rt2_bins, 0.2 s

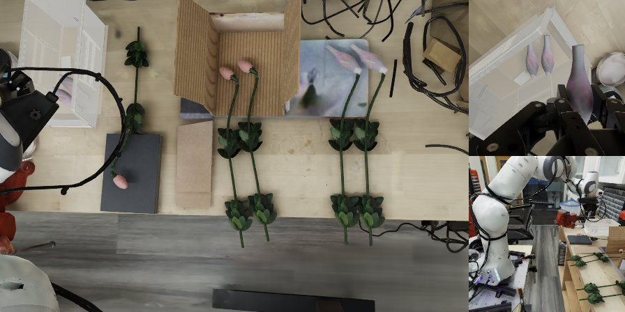R 647 509 200, 21 23 -95, -78 62 -2, 29. Camera 469 -8 865, 12 15 -98, 2 -99 -15

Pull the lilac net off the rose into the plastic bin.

0 150 129 105 118 107 138 172
